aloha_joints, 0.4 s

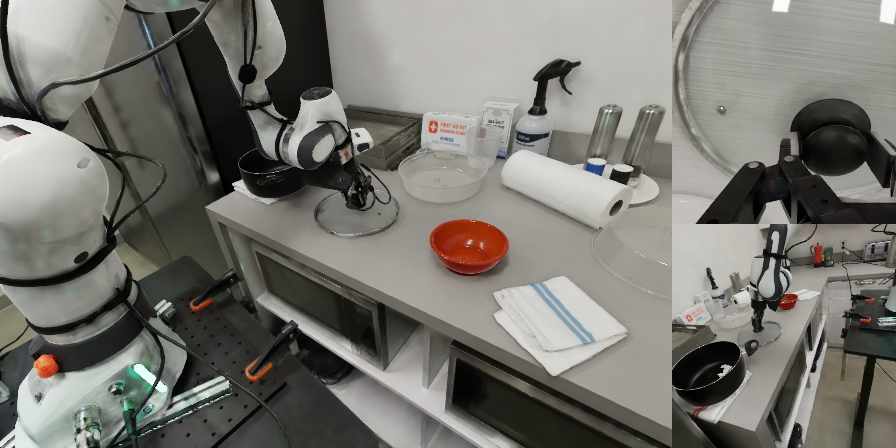R joints 19 46 -4 -115 12 179 -9, 634 160 47, 30 7 -95, -23 97 0, 46. Camera 36 -470 562, 52 64 -56, 71 -69 -12
[0.336, 0.801, -0.065, -2.004, 0.215, 3.126, -0.152, 0.55]

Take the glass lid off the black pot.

[0.339, 0.791, -0.067, -2.015, 0.216, 3.125, -0.152, 0.80]
